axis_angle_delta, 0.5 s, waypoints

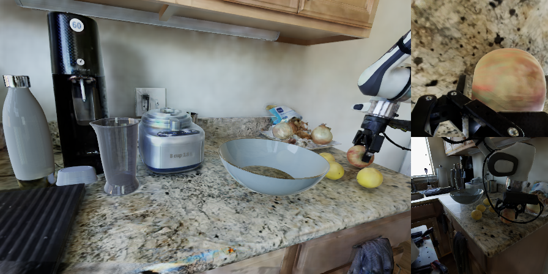R 500 -168 29, 0 21 -98, -76 63 13, 88. Camera 79 658 307, 87 -38 -30, -39 -92 6

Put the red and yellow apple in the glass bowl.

position: -0.1 0.0 0.0; gripper: 4.8
